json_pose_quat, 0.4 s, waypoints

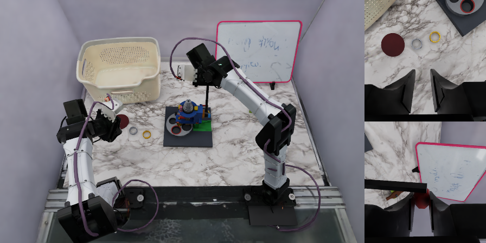R 435 -89 245, 65 -5 -76, 76 -4 65, 24. L 234 298 175, 59 -45 -67, -61 -80 0, 29. Camera -168 55 940, 49 -1 -87, -1 -100 1
{"right": {"position": [0.435, -0.089, 0.245], "rotation": [0.256, 0.683, 0.643, 0.231], "gripper": 0.024}, "left": {"position": [0.234, 0.298, 0.175], "rotation": [0.129, 0.866, -0.293, 0.385], "gripper": 0.029}}

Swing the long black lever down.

{"right": {"position": [0.354, -0.085, 0.286], "rotation": [0.246, 0.678, 0.650, 0.238], "gripper": 0.000}, "left": {"position": [0.234, 0.298, 0.176], "rotation": [0.132, 0.866, -0.295, 0.382]}}
